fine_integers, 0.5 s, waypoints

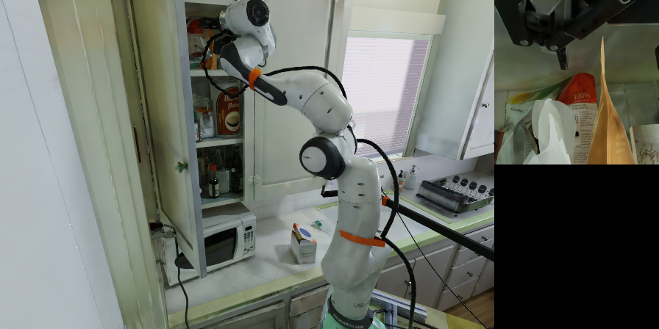R 632 -218 1106, 82 -57 0, -57 -82 -4, 81. Camera 3 694 983, 44 -82 -37, -88 -47 0
63232,-21797,110631,18800,-6244,18982,8077

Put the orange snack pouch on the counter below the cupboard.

63226,-21813,110632,18810,-6249,18991,1379
